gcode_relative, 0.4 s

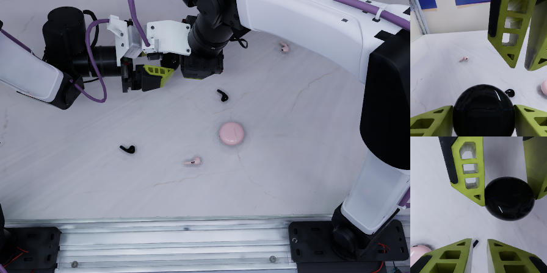R 303 -34 125, 17 29 -94, 98 1 18, 13. L 336 11 98, 13 -98 -15, -99 -12 -8, 50. Camera -98 -51 706, 41 -1 -91, -2 -100 0

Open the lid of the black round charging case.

T1 G91 G1 X-0.2 Y0.4 Z-1.5 A0.1 B0.0 C-0.4 S0.5
T2 G91 G1 X-0.9 Y-10.1 Z-2.1 A-2.7 B-4.2 C-6.4 S8.5
